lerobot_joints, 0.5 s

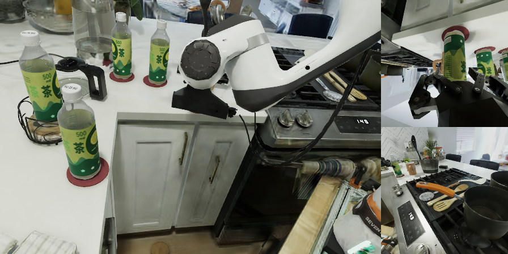R joints 19 7 5 -125 -70 114 125, 588 57 111, 44 -73 -52, 85 52 -1, 89. Camera 210 625 461, 44 -64 -63, -74 -66 15
{"j1.pos": 19.4, "j2.pos": 6.6, "j3.pos": 5.3, "j4.pos": -124.7, "j5.pos": -70.3, "j6.pos": 114.4, "j7.pos": 125.4, "grip.pos": 100}

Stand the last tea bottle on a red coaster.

{"j1.pos": 23.4, "j2.pos": 2.3, "j3.pos": 8.8, "j4.pos": -123.4, "j5.pos": -63.1, "j6.pos": 107.9, "j7.pos": 121.9, "grip.pos": 100}
